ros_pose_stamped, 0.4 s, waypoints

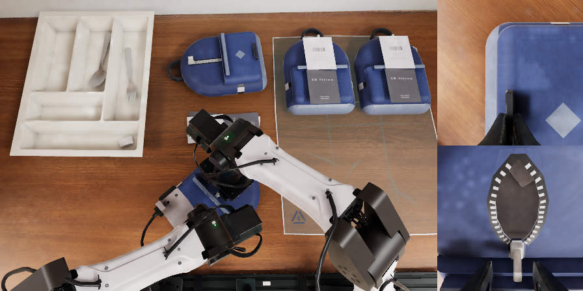R 233 72 91, -14 15 -98, -70 -71 -1, 31. L 149 142 88, 29 32 -90, 72 -69 -1, 6. Camera 59 55 896, 32 3 -95, 5 -100 -2
right_pose: {position: {x: 0.2330, y: 0.0723, z: 0.0910}, orientation: {x: -0.921, y: 0.377, z: 0.093, w: 0.042}}
right_gripper: {position: 0.0313}
left_pose: {position: {x: 0.1495, y: 0.1423, z: 0.0878}, orientation: {x: -0.897, y: -0.383, z: -0.200, w: 0.090}}
left_gripper: {position: 0.0058}

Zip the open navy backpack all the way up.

right_pose: {position: {x: 0.2294, y: 0.0681, z: 0.0825}, orientation: {x: -0.920, y: 0.377, z: 0.097, w: 0.038}}
right_gripper: {position: 0.0321}
left_pose: {position: {x: 0.1487, y: 0.1419, z: 0.0883}, orientation: {x: -0.898, y: -0.382, z: -0.199, w: 0.088}}
left_gripper: {position: 0.0000}
